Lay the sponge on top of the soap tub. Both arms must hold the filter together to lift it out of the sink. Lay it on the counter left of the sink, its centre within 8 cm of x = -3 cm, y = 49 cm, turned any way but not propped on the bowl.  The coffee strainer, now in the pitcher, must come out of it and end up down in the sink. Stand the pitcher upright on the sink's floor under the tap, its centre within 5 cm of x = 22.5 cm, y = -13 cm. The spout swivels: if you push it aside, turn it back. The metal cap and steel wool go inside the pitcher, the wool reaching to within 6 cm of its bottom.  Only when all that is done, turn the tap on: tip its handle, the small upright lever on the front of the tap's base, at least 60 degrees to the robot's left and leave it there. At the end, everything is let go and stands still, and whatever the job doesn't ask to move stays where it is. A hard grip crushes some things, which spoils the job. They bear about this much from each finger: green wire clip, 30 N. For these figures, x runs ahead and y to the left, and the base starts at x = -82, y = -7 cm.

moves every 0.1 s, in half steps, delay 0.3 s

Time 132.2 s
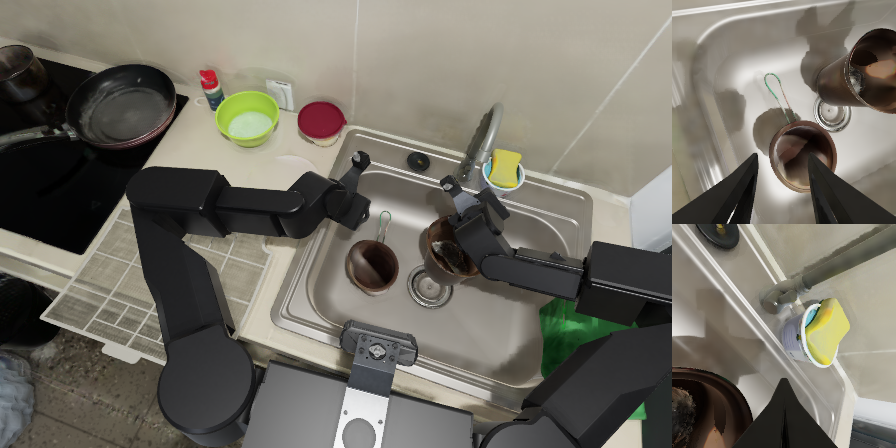C562 R577689366532557576568430523000e624636297 L511685353545585526576478439039e418649345

R501516512501506498500
R503516512501506498500e481496521
R502510508e485494516
R502504501
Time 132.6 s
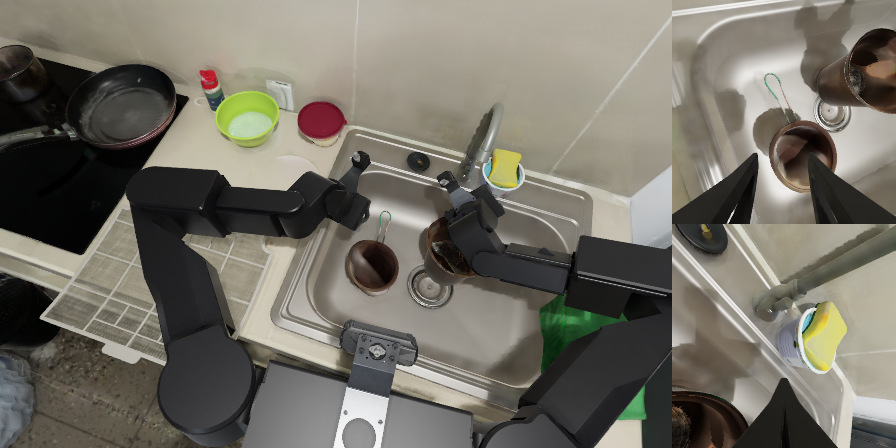C562 R577690368536554576568429518000e621637300 L511685353545585526576478439039e418649345

R504496501
R504496501
R504496499
R502496500
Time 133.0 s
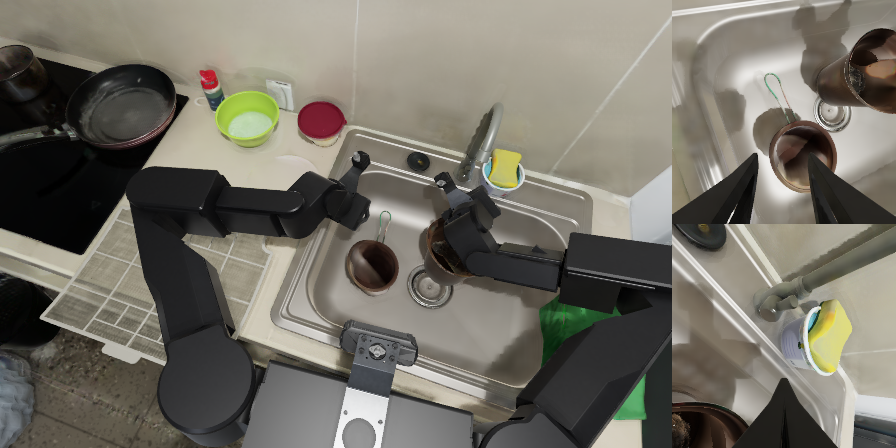C562 R577692369538554575567428517000e619638302 L511685353545585526576478439039e418649345

hold
hold
hold
R509504518
R514506540
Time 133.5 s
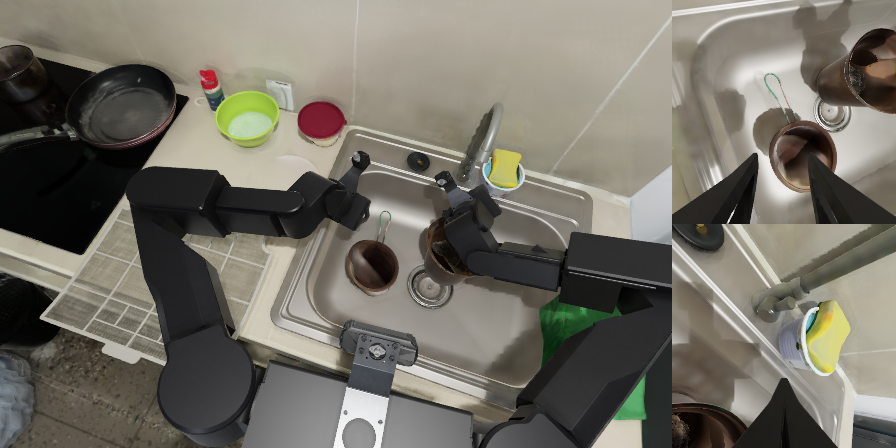C562 R577692369538554576567428517000e619637302 L511685353545585526576478439039e418649345

R524508556
R521510561
R516518556
R514520550
R512518540
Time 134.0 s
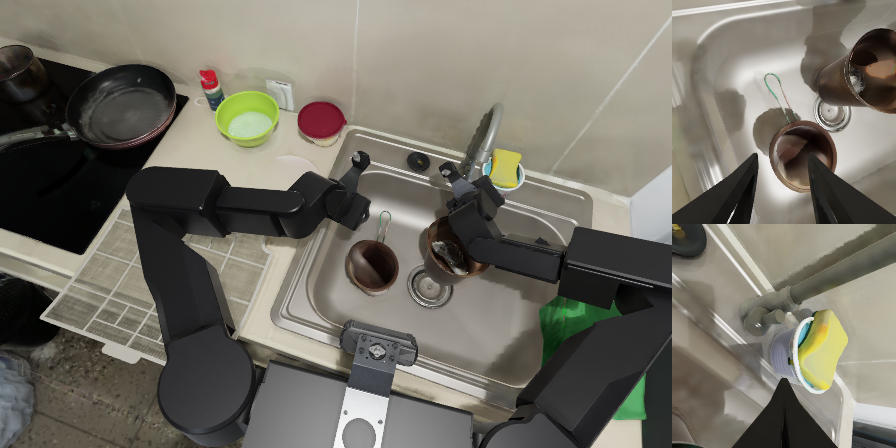C562 R581692378538553576567428517000e619638303 L511685353545585526576478439039e418649345

R508516533
R502514526
R501510522
R494510518
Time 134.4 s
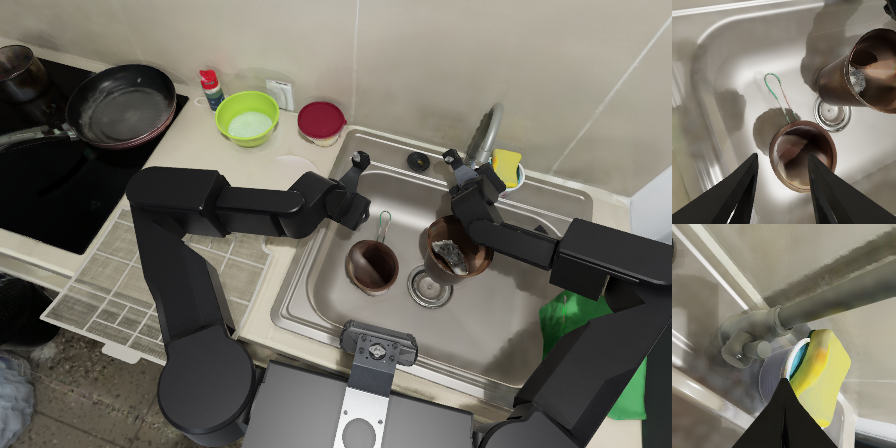C562 R584695386539553576567428516000e617639305 L511685353545585526576478439039e418649345

R491510513
R482512509
R477510508
R475510506
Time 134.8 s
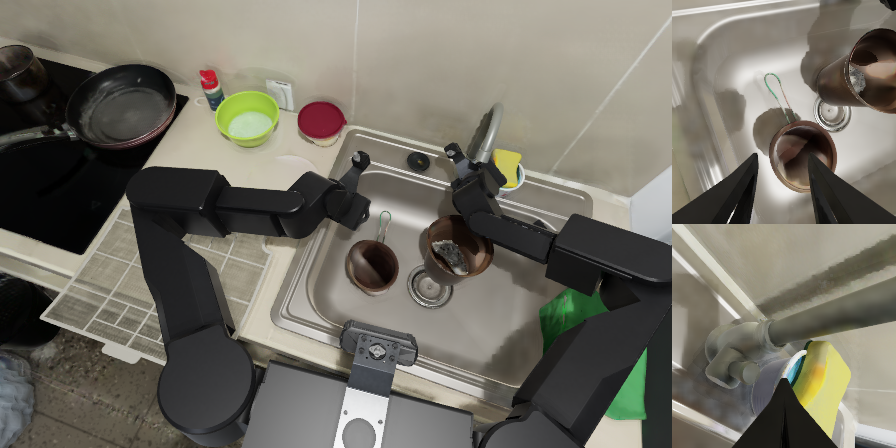C562 R585695390539553576567428515000e616640306 L511685353545585526576478439039e418649345

R475510506e488518511
R472512505e488520511
R473512507
R467514508
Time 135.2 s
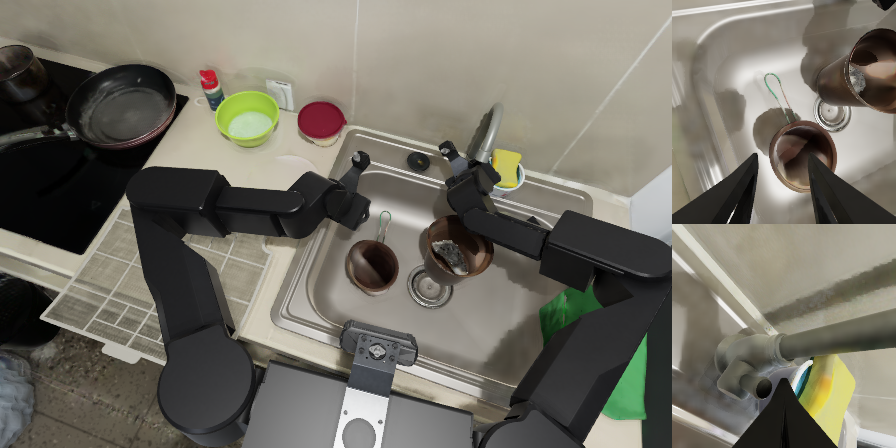C562 R581695391539553575567428516000e614641308 L511685353545585526576478439039e418649345

R463518507
R464524505
R468528504
R473528500
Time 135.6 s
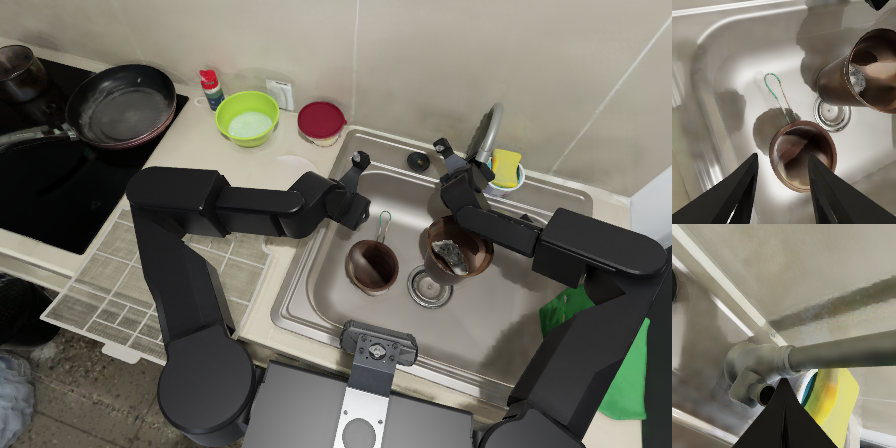C562 R579695393539553576568428515000e612642310 L511685353545585526576478439039e418649345

R477530499
R481528498
R481530498
R481530498
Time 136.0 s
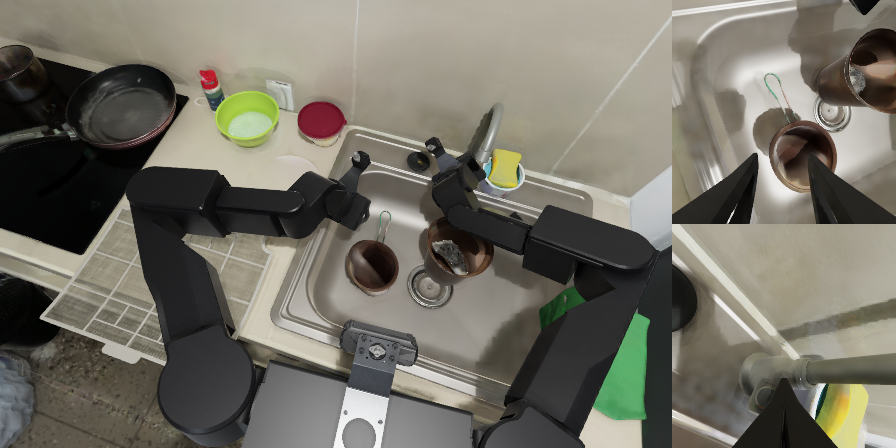C562 R575696394539552576568428515000e609643312 L511685353545585526576478439039e418649345

R483526498
R487522497
R489518497
R490518494
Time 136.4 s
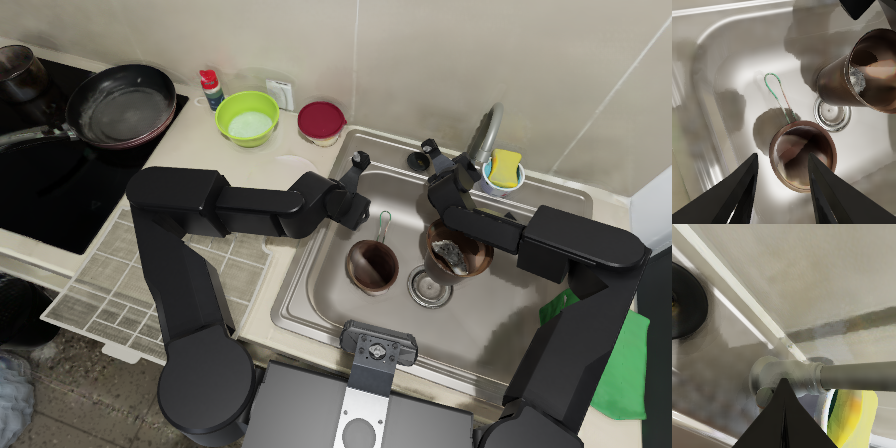C562 R573698395539552576568428515000e607645313 L511685353545585526576478439039e418649345

R488518495
R491516496
R493512496
R497508497
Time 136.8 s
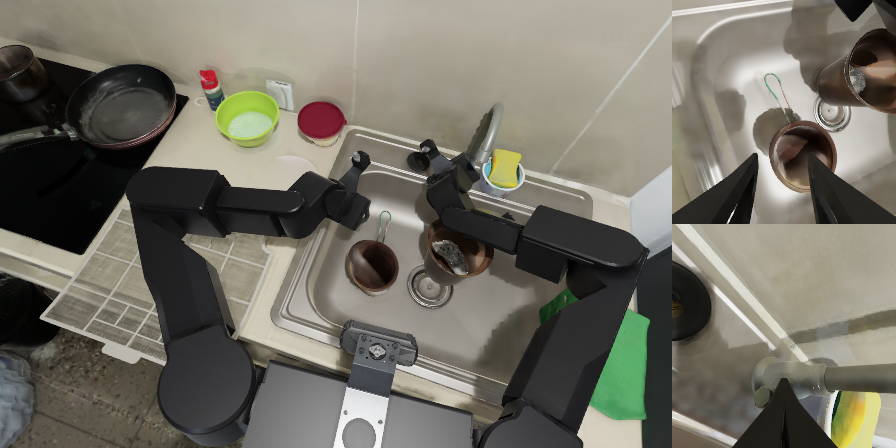C562 R573699395538552576568428515000e607645313 L511685353545585526576478439039e418649345

R500504498
hold
hold
hold
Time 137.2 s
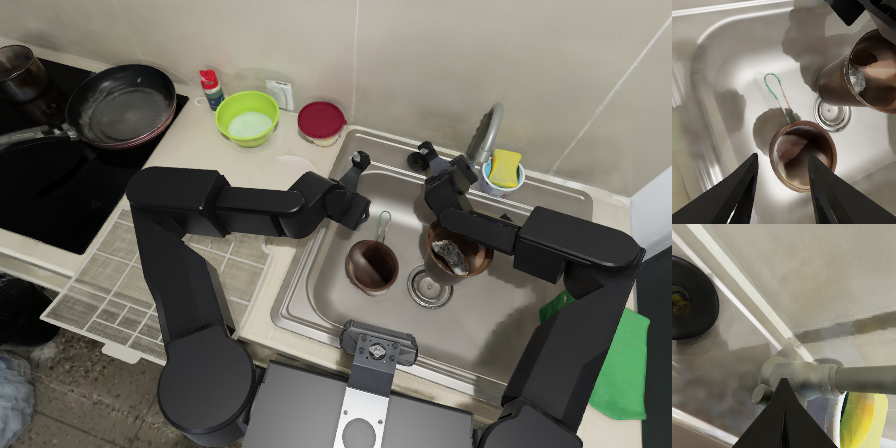C562 R572700395538553576568428516000e607646314 L511685353545585526576478439039e418649345

R499488488
R498476476
R496466451
R496458435
R509452446
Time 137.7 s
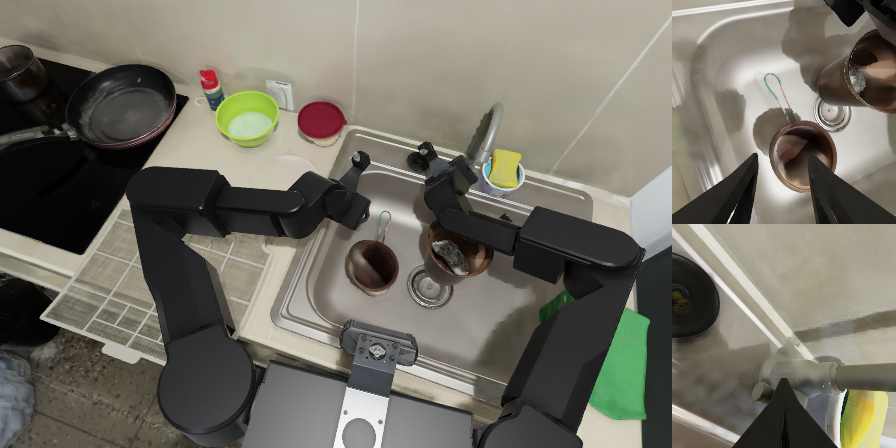C562 R571700393539554575568428516000e607645313 L511685353545585526576478439039e418649345

R510452448506500501540
R509458438506500501540
R508464434504498501532
R510470456504500501512
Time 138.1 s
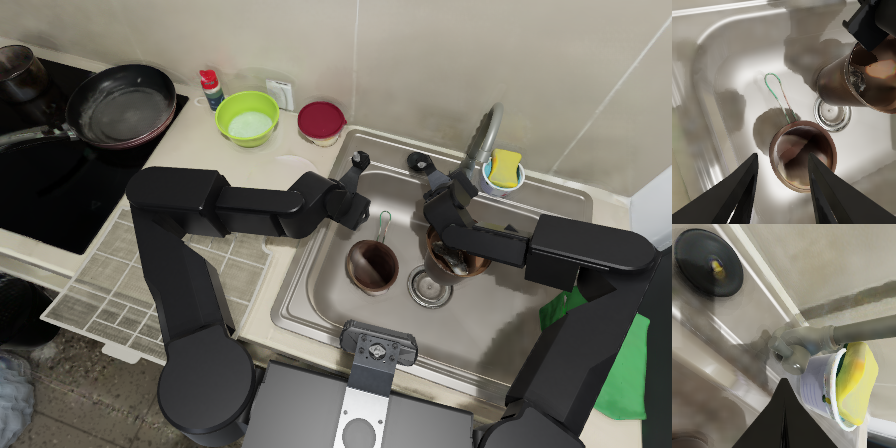C562 R570697381538555574567428518008e611642311 L511685353545585526576478439039e418649345

R509468469
R512468472e509464487
R514466472e511460485
R513468476
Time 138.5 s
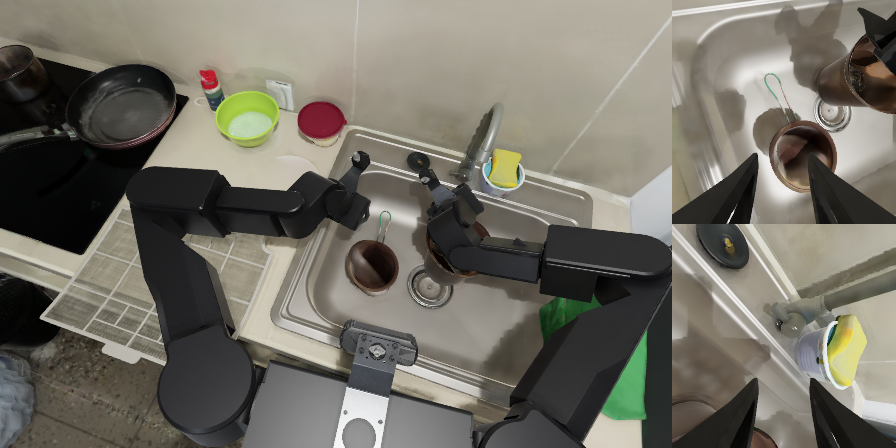C562 R569695371538555574567428519039e613639308 L511685353545585526576478439039e418649345

R514474480
R513474485
R514472488
R514472490
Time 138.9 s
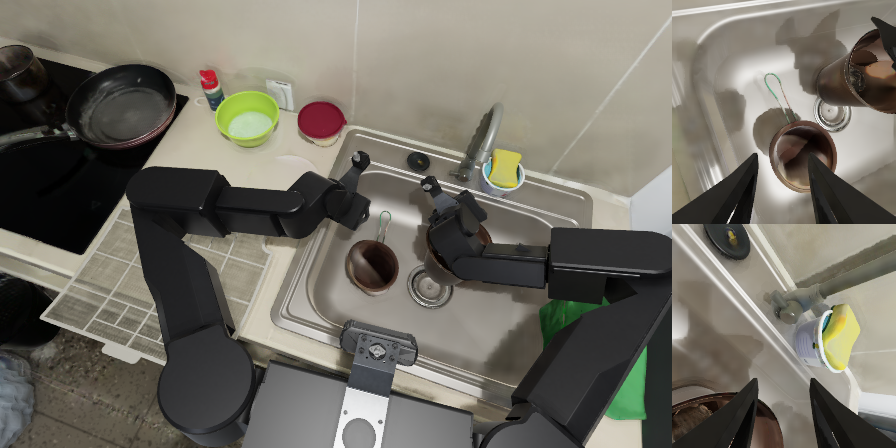C562 R570693366538555575567428519039e614636307 L511685354545585526576478439039e418649345

R514474488
R514474490e505472488
R512476497e504474491
R511476501
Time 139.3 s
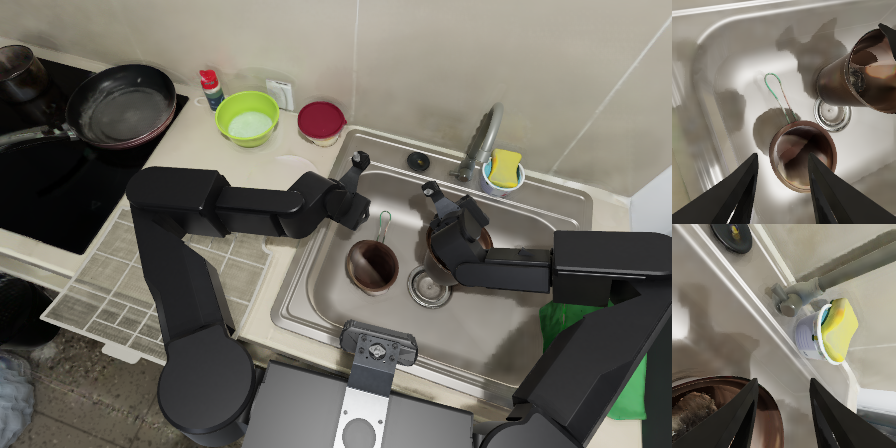C562 R570692362538555574567428519039e614635306 L511685354545585526576478439039e418649345

R507480502
R507480502
R507480504
R507480504
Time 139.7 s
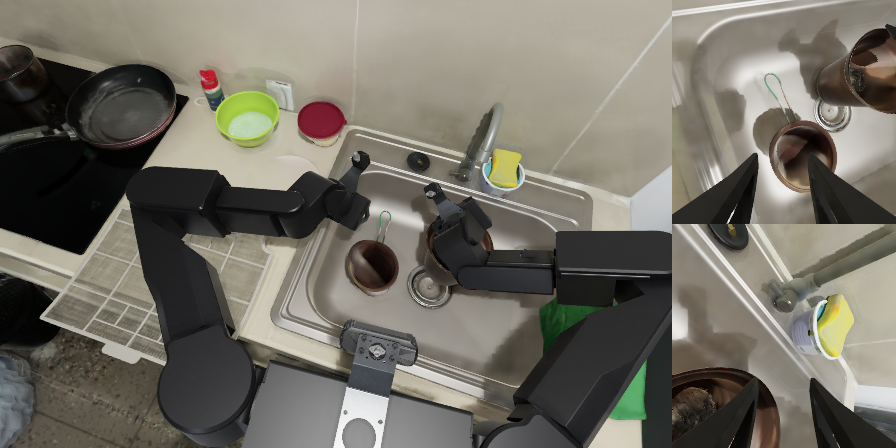C562 R571691361538555575567428518039e614633306 L511685354545585526576478439039e418649345

R509484504
R507490502
R504494501
hold
hold
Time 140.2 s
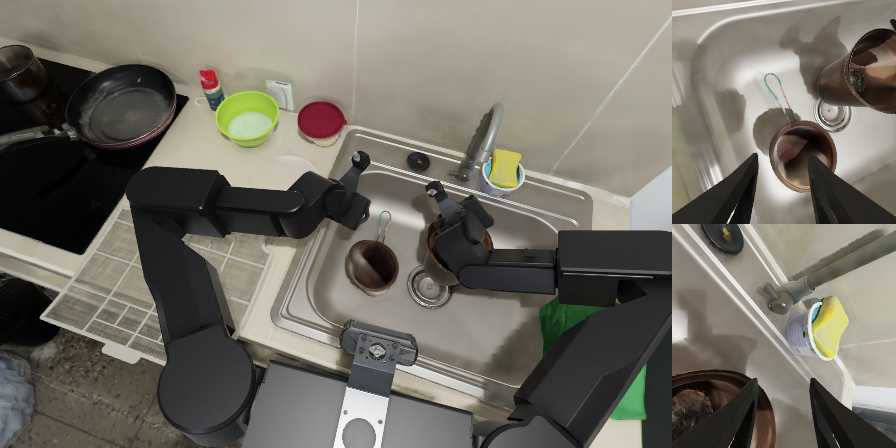C562 R571689362538553575567428517039e615633306 L511685354545585526576478439039e418649345

hold
hold
hold
hold
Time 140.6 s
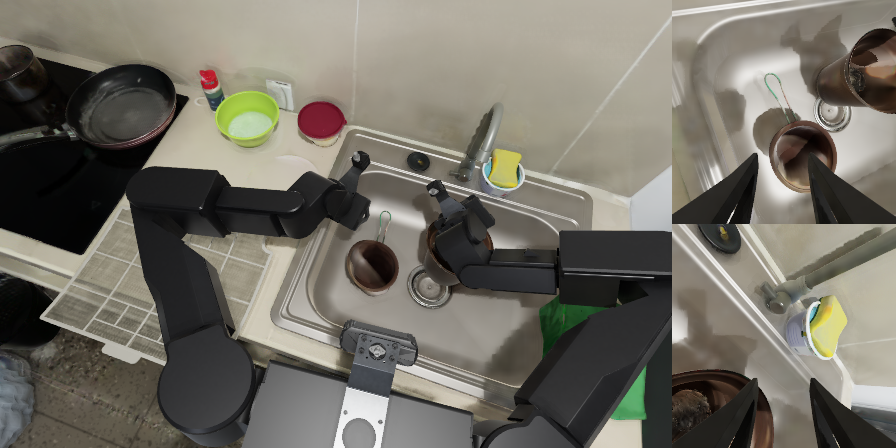C562 R572689362538553575567428517039e615632305 L511685354545585526576478439039e418649345

hold
hold
hold
hold
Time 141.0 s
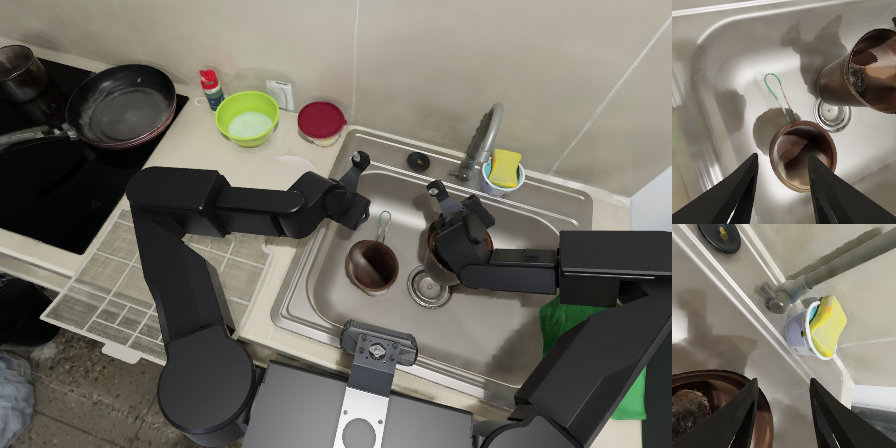C562 R572689362539553575567428517040e615632305 L511685354545585526576478439039e418649345

hold
hold
hold
hold
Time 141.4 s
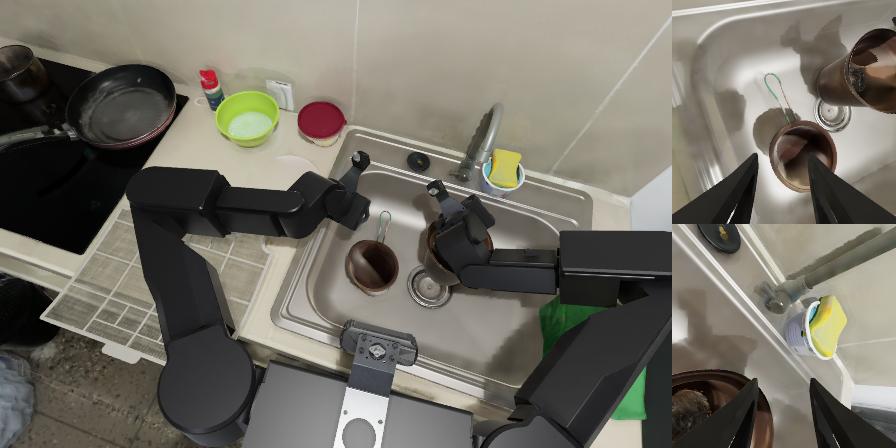C562 R572689362539553575567428517040e615632305 L511685354545585526576478439039e418649345

done
